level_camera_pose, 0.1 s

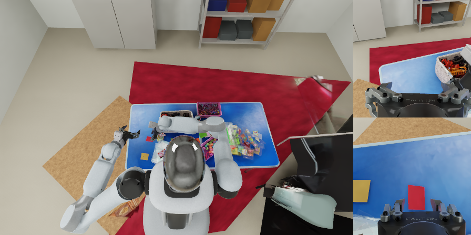R -175 1382 541, -41 91 3, 10 1 100, 55. L -279 1190 535, 24 59 77, 95 1 -30, 101. Camera 1432, 2 89 46, 100 -2 0
R456845385459591503510501600055 L430797384524559577595501470101

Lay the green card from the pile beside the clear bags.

R463838384462593502505500600057
